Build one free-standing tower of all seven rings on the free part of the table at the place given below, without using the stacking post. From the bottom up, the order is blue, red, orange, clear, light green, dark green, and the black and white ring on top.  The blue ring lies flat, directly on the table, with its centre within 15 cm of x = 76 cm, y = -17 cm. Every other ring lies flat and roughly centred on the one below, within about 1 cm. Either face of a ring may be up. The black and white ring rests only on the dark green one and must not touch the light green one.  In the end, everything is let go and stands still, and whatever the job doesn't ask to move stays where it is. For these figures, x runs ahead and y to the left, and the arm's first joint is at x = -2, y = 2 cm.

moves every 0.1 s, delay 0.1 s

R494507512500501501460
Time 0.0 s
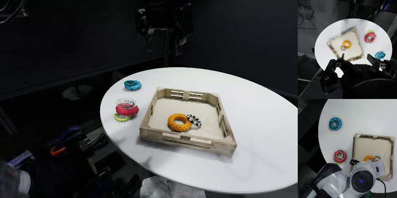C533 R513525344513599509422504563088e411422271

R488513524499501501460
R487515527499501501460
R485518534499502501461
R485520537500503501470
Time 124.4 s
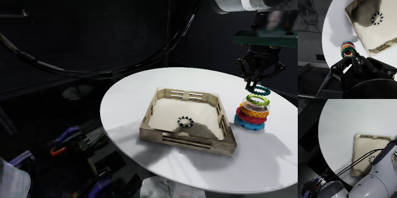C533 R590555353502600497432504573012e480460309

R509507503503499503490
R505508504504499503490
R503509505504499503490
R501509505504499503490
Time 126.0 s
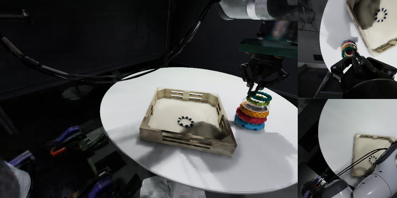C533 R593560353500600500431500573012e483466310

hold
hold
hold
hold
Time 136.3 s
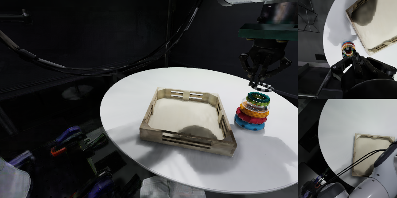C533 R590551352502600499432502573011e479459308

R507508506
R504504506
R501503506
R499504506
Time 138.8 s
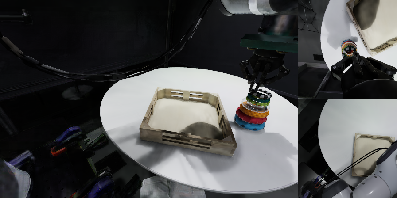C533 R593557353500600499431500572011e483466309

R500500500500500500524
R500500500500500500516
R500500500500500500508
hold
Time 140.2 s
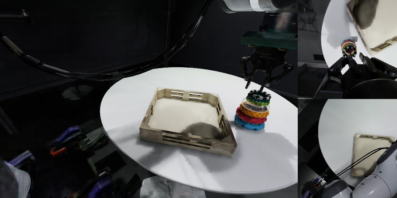C533 R593554353500600500431500572037e483465309

R482443491500500500540
R478447489500500500540
R480467490499500500532
R483484491499500501523
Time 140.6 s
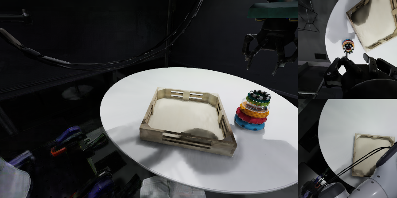C533 R591538353500600501431500573068e479459308

R487497493499500501515
R490502493499500501506
R492502494
R493500495
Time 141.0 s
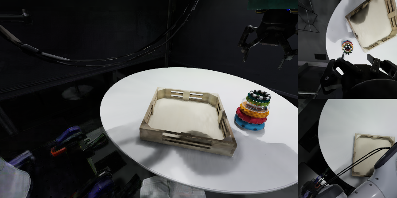C533 R589536352499600501431499573088e477455307

R495498496
R497497498
R499498499
hold
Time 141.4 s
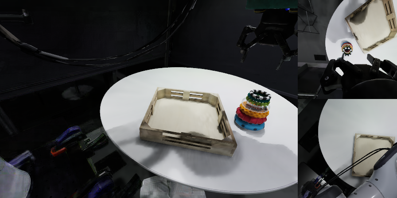C533 R587536351498600500431499573088e476454306

R502501500
R503502500
R503501499
R503501499
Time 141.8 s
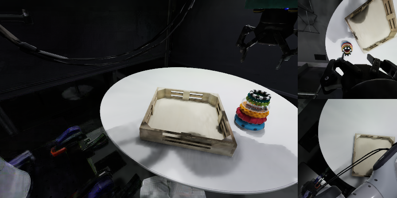C533 R587536351499600501431499573088e476453306

R502501500
R502501500
hold
hold
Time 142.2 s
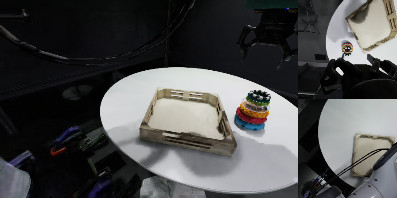C533 R587536351499600500431499573088e476453306

hold
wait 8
R501499501
hold
hold
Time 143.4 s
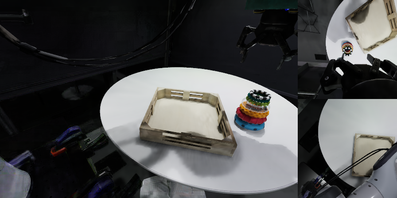C533 R587536351500600500431500573088e476453306

hold
hold
hold
hold
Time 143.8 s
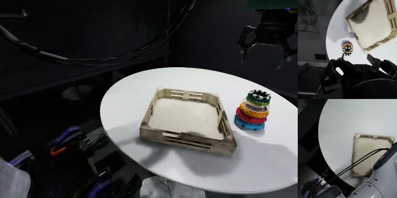C533 R588536351500600500431500573088e476453306

hold
hold
hold
hold
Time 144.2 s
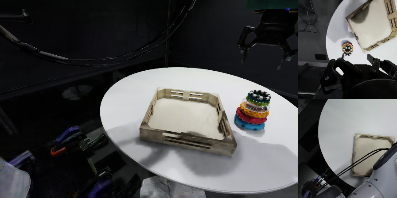C533 R588536351500600500431500573088e476454306

hold
hold
hold
hold
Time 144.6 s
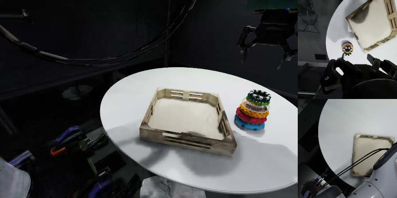C533 R588536351500600500431500573088e476454306

done
